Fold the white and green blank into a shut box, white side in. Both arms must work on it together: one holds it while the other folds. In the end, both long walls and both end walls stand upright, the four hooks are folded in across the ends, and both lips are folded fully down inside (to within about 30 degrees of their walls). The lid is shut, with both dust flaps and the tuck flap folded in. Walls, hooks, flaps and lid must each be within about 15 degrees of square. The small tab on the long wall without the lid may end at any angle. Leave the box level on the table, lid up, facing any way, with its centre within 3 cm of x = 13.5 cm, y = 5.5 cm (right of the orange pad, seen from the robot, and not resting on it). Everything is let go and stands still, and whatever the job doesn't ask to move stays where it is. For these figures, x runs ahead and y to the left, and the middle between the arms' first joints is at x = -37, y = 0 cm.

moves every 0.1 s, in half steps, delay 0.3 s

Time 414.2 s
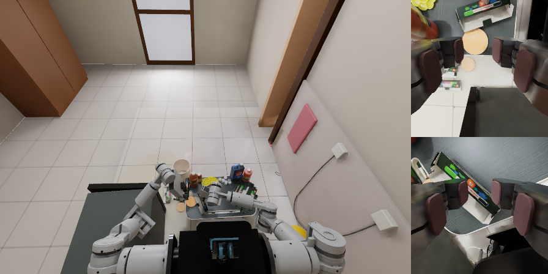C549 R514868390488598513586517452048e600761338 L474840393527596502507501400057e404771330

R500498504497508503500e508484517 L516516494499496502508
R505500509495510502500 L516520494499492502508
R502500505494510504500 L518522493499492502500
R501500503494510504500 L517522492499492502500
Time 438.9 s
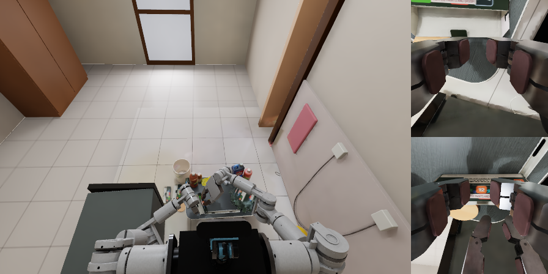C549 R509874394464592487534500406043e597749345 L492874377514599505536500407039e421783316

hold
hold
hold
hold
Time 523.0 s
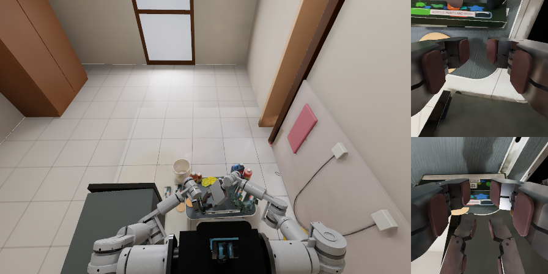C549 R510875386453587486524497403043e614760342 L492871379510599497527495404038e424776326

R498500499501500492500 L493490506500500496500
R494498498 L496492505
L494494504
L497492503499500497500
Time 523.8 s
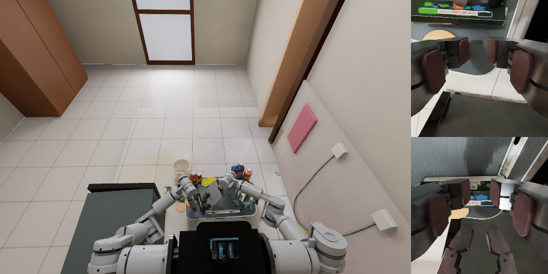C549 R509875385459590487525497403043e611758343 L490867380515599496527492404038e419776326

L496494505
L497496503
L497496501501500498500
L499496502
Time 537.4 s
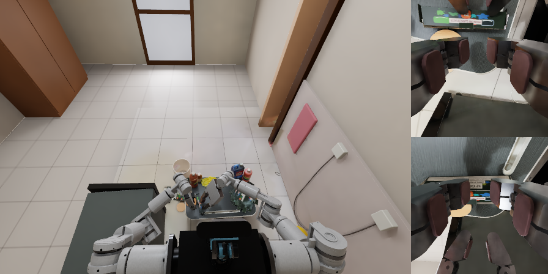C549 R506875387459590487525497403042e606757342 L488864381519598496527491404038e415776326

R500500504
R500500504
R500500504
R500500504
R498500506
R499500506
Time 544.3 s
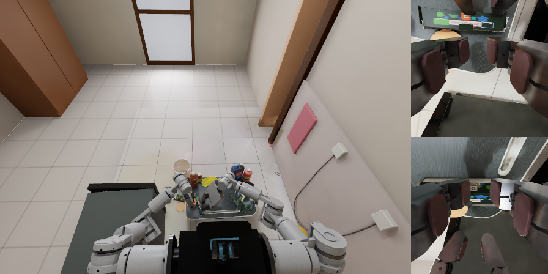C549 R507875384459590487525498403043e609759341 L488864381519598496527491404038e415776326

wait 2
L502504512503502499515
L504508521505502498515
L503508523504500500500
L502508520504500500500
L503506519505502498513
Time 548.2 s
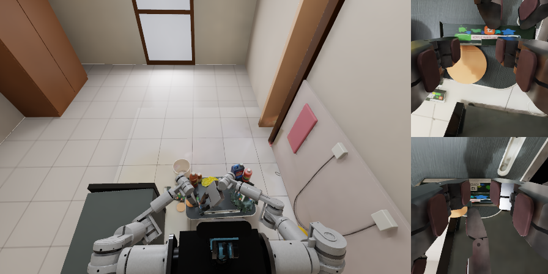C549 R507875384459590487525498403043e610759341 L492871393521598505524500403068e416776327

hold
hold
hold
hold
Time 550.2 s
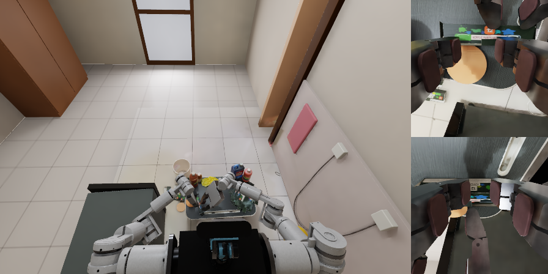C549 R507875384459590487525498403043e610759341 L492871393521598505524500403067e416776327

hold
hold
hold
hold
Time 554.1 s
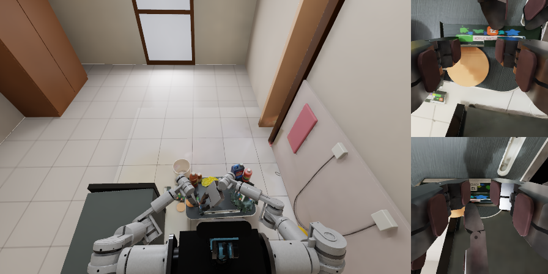C549 R507876384459590487525498403043e610759341 L492874394521598505525500403067e417776327

L500506500
L500504500
hold
hold
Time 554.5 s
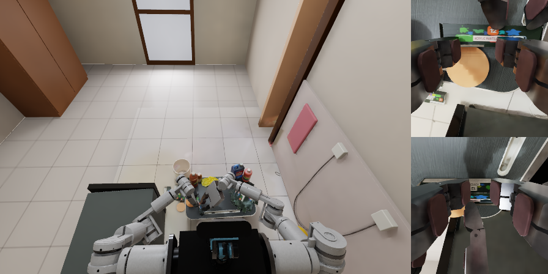C549 R507875384459590487525498403043e610759341 L492874394521598506525500403067e417776327

L500498500
L500496500
L498496499
hold
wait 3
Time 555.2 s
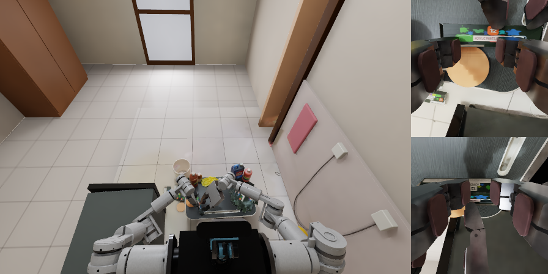C549 R507875384459590487525498403043e610759341 L492874394521598506524500403067e417776327

L502502501
hold
hold
hold
hold
hold
L502502501
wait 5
R503500499
R504500500
R506496501
R506490501
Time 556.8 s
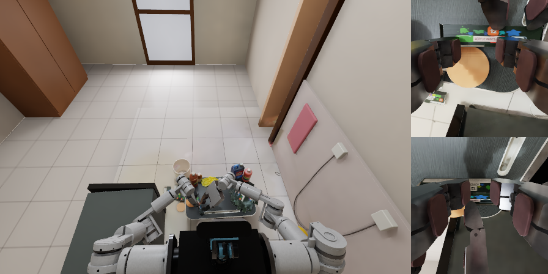C549 R507875384459590487525498403043e610759341 L492874394521598505524500403067e417776327

R506490502
R506490502
R511484494509486499496
R517480486515472500500
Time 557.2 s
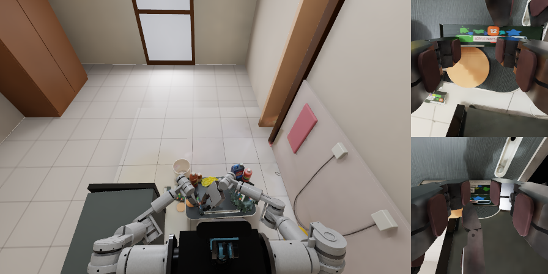C549 R509875383459590487525497403043e612760342 L492874394521598505524500403067e417776327

R520480483517466501500
R522480483517468501500
R519482482515470500496
R515486480515472500495
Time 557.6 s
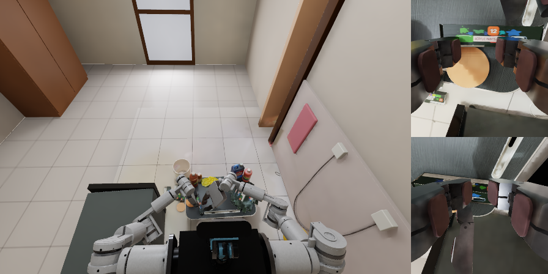C549 R511871382460591488538505408037e617760342 L492874394521598505524500403067e417776327

R510490487511482500500
R506496485509478499500
R503498484512468498500e493506495
R499500482512464498495e489506495
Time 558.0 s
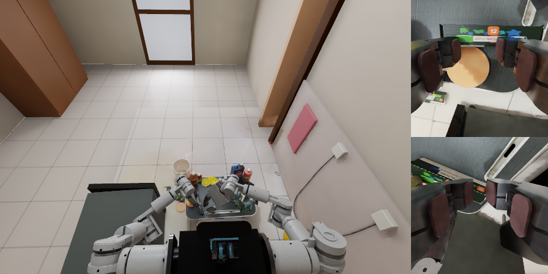C549 R514867377463592491558515420034e623760342 L492874394521598505524500403067e417776327

R493500480511466500500
R493502480511466500500
R493504480512466498500
R493504480512466498500
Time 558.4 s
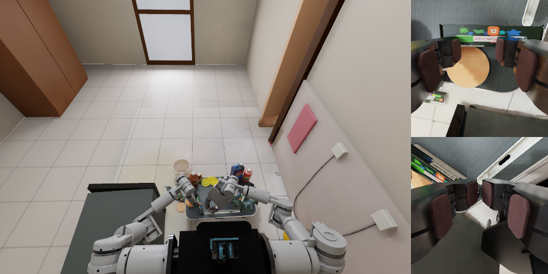C549 R517868374467594490576520438029e623760342 L492874394521598505524500403067e417776327

R492504477513466499500
R493504480513466499496e490508493
R492504477512464498494e488508493
R491504475509466499500
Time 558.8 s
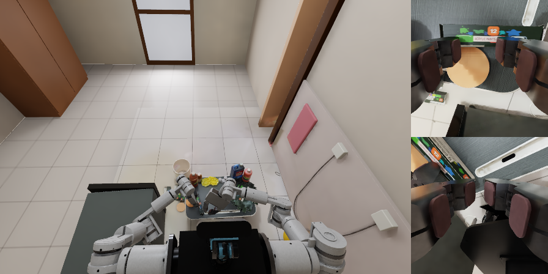C549 R515869370469595490588524459027e621760342 L492874394521598505524500403067e417776327

R492502477511466500500
R493504480513466499500
R493506480512466498500
R494504482512466498494
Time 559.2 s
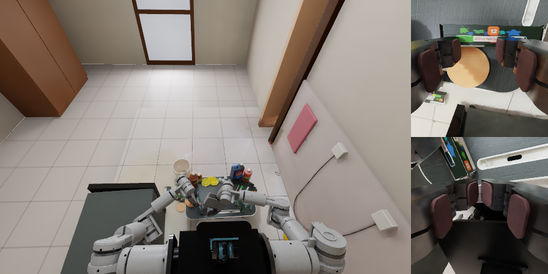C549 R514870365473596491596526489021e618760342 L492874394521598505524500403067e417776327

R493504486512466498495e489506495
R491512490507478499500e482510490
R486516487503492499500
R489516491503496497500
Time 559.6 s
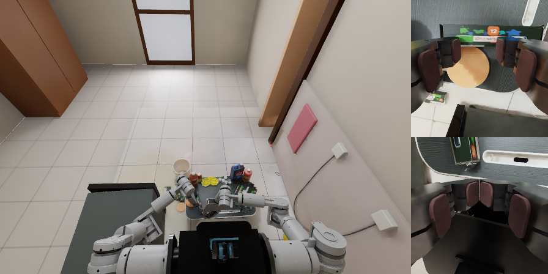C549 R513871362477597494595524518016e616760342 L492874394521598505524500403067e417776327

R491514492503496497500
R490512493501496498500
R492510494
R496510500
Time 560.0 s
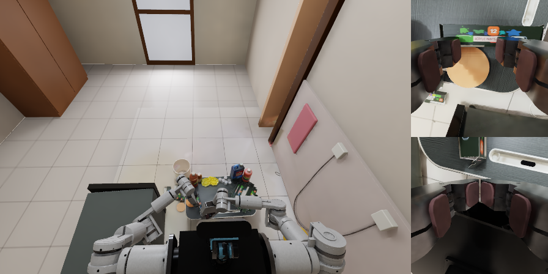C549 R511875360479598495595522523015e613761340 L492874394521598505524500403067e417776327

R497512501
R496510500
R497510501501498498500
R497508501
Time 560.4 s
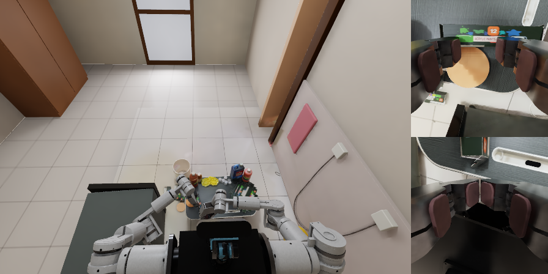C549 R510877360479598494595522523015e610761340 L492874394521598505524500403067e417776327

R496506498
R498506499
R497506501
R497506501
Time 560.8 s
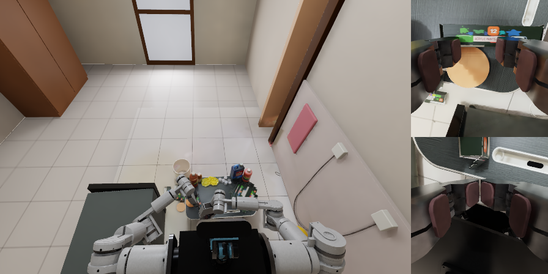C549 R509879360480598495595521524015e609761339 L492874394521598505524500403067e417776327

R498506499
R498504499
R498504499
R498504499
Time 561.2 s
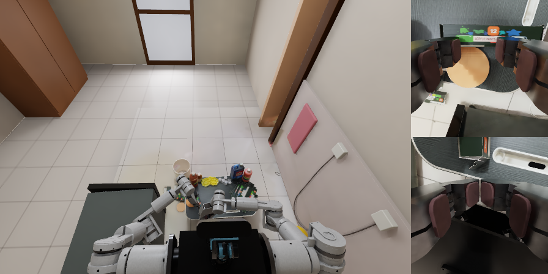C549 R509880360480598495595521524015e608762339 L492874394521598505524500403067e417776327

R498504499e501492507
R497504501e499492508
R501504503
R500504500
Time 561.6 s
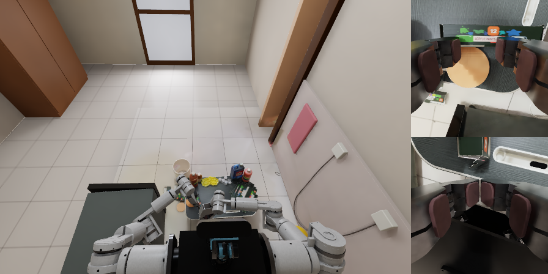C549 R508882359480598494595521524015e608762339 L492874394521598505524500403067e417776327

R498504499
R497504501
R497504501
hold
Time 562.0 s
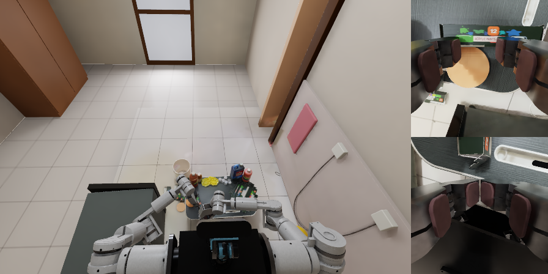C549 R509882360480598494595521524015e607761340 L492874394521598505524500403067e417776327

hold
hold
hold
R499498502
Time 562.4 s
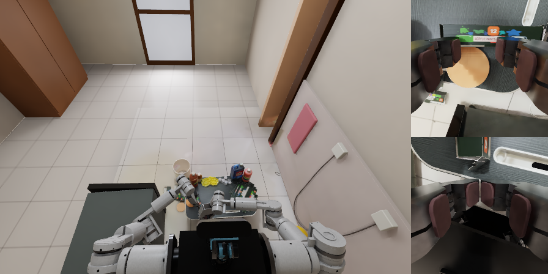C549 R508883360480598494595521524015e607761339 L492874394521598505524500403067e417776327

R498500504
R498500504
R498498504
R498498506
R497500503
R497500503
R498498504
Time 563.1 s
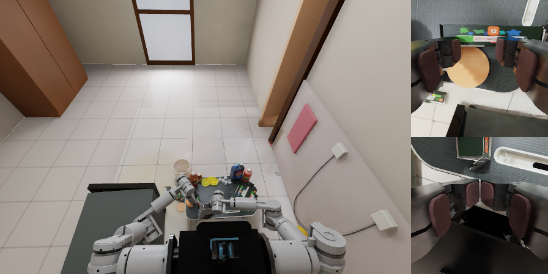C549 R508883361480598494595521524015e606761339 L492874394521598505524500403067e417776327

R498498506
R498498506
R498498506
hold
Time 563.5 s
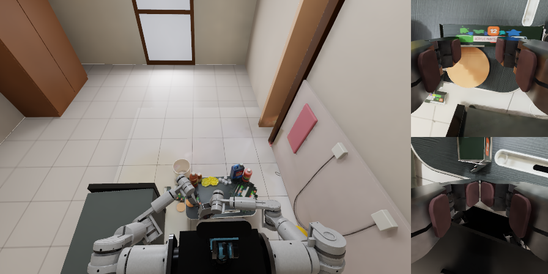C549 R508883361480598494595521524015e606760340 L492874394521598505524500403067e417776327

R498500504
R497500503
R497500503
R496498505
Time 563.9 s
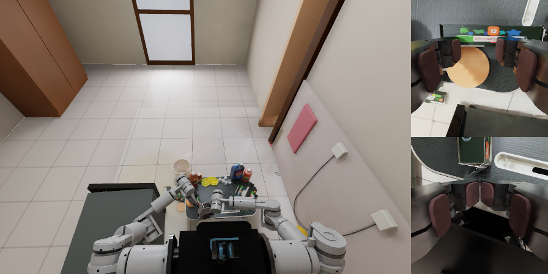C549 R507883362480598494595521524015e605760340 L492874394521598505524500403067e417776327

R498500504e497490507
R498500504
R499500506
R498498506
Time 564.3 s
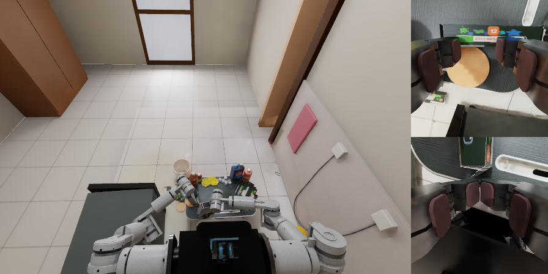C549 R506883363480598494595521524015e604759340 L492874394521598506524500403067e417776327

R498498504
R498500504
hold
hold
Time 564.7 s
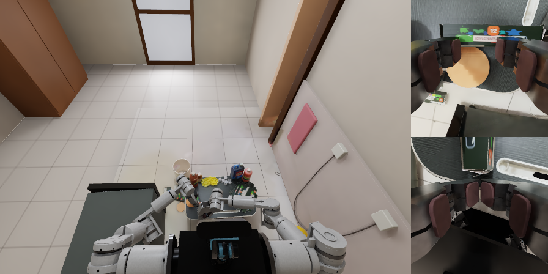C549 R506883364480598494595521524015e604758341 L492874394521598506524500403067e417776327

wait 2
R497498501
R498500504
R498500504
R498500504
R498500506
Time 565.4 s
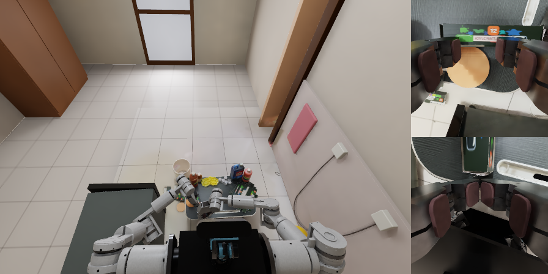C549 R506883364480598494595521524015e603758341 L492874394521598506524500403067e417776327

R498500504
hold
hold
hold
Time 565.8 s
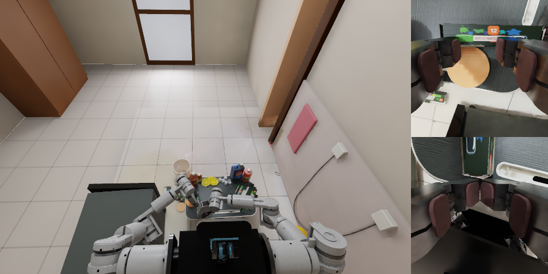C549 R506883365480598494595521524015e602758341 L492874394521598506524500403067e417776327

hold
L500494500
L498488499
L492488503499500502490
L488490508498500504490
L490490509
L492492508
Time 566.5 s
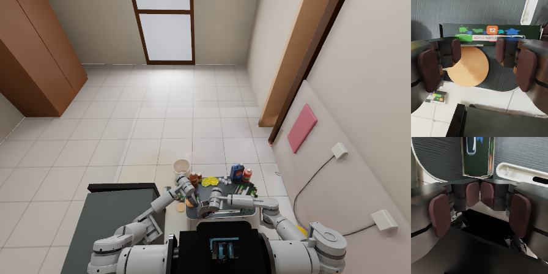C549 R506883365480598494595521524015e602758341 L492873393520598505524500403054e417775327

R498500504 L493492506501500503490
R498500506 L491492505500500504489
R498500506 L491492507
R498500504 L493494506499500502500
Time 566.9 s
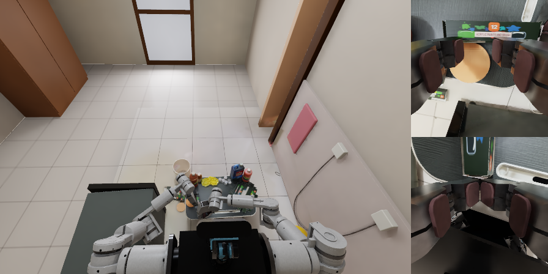C549 R506883365480598494595521524015e602758341 L490872395518598504524500403040e417774329

R500500504 L494494504
L497496503
R498500504
R498500506
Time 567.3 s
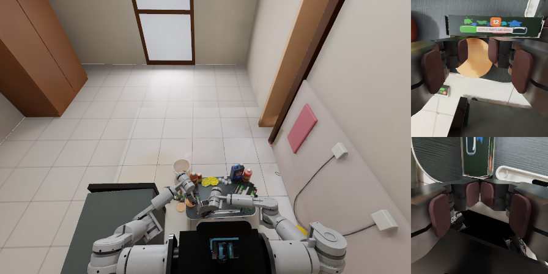C549 R505883366480598494595521524015e601757341 L488870396516599504524500403042e418773330

R499500508
R499498508
R498498506
R498500504 Le499494508
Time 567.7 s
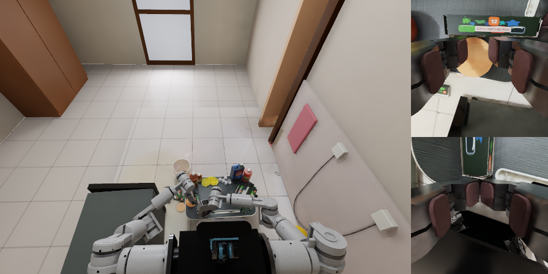C549 R505883367480598494595520524015e600757341 L488870396516599504524500403042e418773330

R498500504 Le499494508
R498500506
R498500506
R498500504
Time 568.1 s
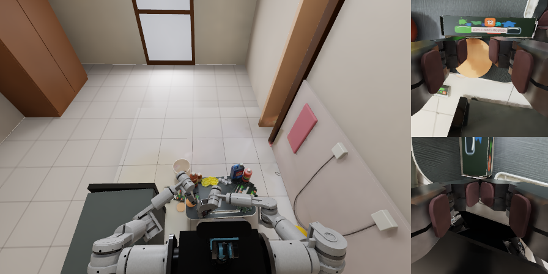C549 R505883369480598494595520524015e600756341 L488870396517599504524500403043e417773330

R498500504
R500500504
R498500504
R498500504
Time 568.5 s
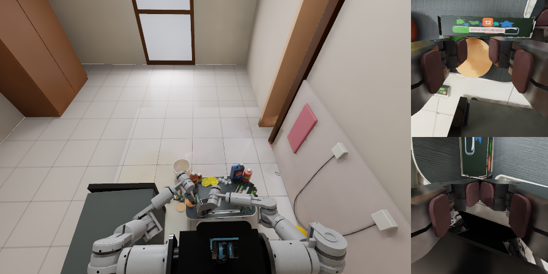C549 R505883369480598494595520524015e599756341 L488870396517599504524500403044e417772331

R498498506
R498500506
hold
hold
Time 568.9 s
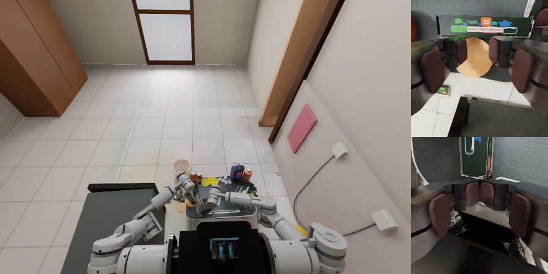C549 R505883371480598494595520524015e598756341 L488870396516599504524500403043e417772331

hold
hold
hold
hold
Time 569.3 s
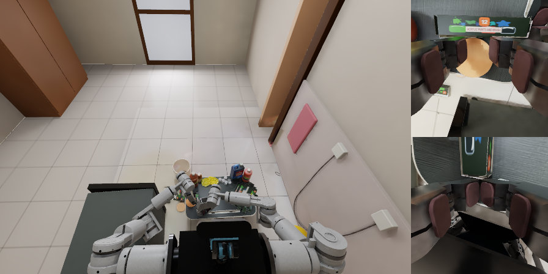C549 R504883371480598494595520524015e598756341 L488870396516599504524500403044e417772331

hold
hold
hold
hold
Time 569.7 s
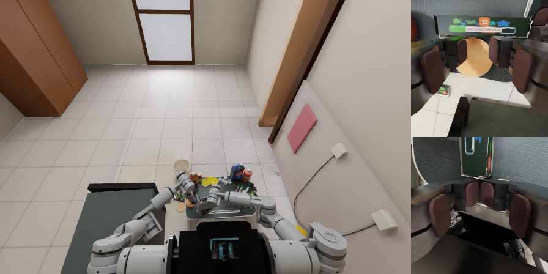C549 R504883371480598494595520524015e598756341 L488870396516599504524500403045e417772331

hold
hold
hold
hold
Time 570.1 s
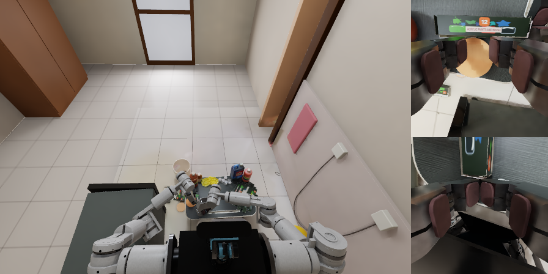C549 R504883371480598494595520524015e598756341 L488870396516599504524500403045e417772331

hold
hold
hold
hold
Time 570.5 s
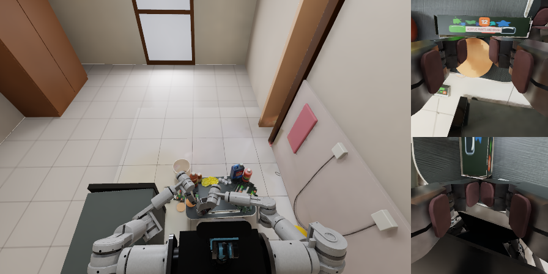C549 R504883371480598494595520524015e598756341 L488870396516599504524500403046e417772331

hold
hold
hold
hold
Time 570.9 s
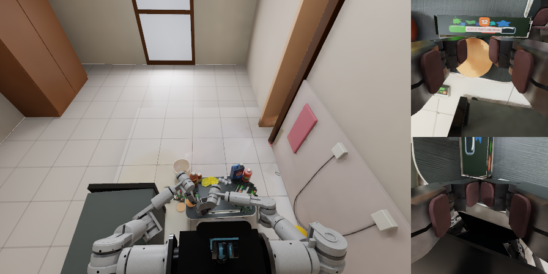C549 R504883371480598494595520524015e598756341 L488870396516599504524500403046e417772331

hold
hold
hold
hold
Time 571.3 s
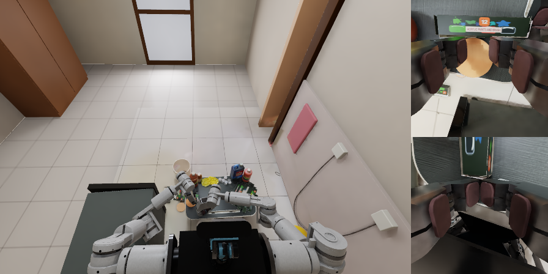C549 R504883371480598494595520524015e598756341 L488870396516599504524500403046e417772331

hold
hold
hold
hold
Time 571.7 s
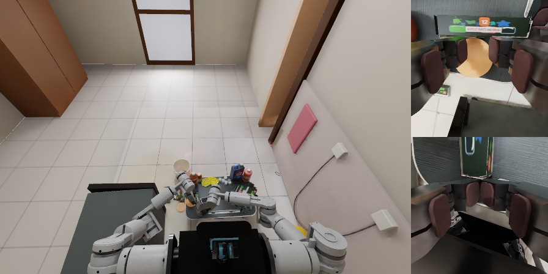C549 R504883371480598494595520524015e598756341 L488870396516599504524500403045e417772331

hold
hold
hold
hold
